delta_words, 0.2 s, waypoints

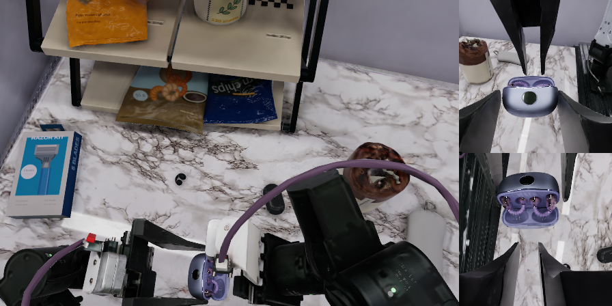R 24 551 43, -73 68 1, 8 8 99, 21. L -41 548 47, 98 -17 -6, -6 -1 -100, 63. Camera 777, 0 92 39, 100 0 0

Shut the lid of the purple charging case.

R left 6 down 6 tipaway 2 ccw 1 tipleft 4 close 1 L left 1 down 1 away 1 tipaway 0 close 41
